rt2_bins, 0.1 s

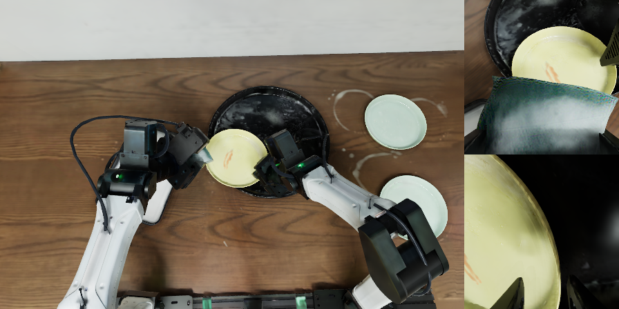R 330 -34 41, 22 38 -90, -68 -60 -42, 29. L 341 132 192, 46 -50 -73, -77 -64 -4, 58. Camera 70 56 909, 35 -2 -94, -4 -100 1

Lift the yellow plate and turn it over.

0 128 128 128 128 128 128 179 128 128 128 128 128 128 206
